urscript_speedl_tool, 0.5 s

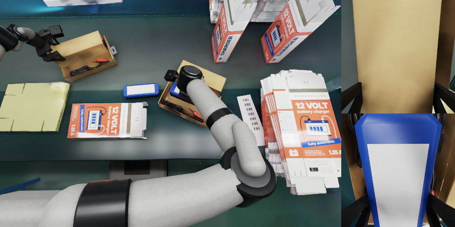R 79 660 273, 1 100 -1, 41 0 91, 64. L -520 651 478, 23 95 19, 39 9 -92, 79. Camera 788, -1 96 26, 100 1 0

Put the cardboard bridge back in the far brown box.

speedl(in_tool([-0.002, -0.004, 0.020, 0.02, 0.02, 0.02]), a=5) # right
rq_move(108) # right
speedl(in_tool([-0.005, 0.001, 0.013, 0.00, 0.00, 0.00]), a=5) # left
rq_move(59) # left
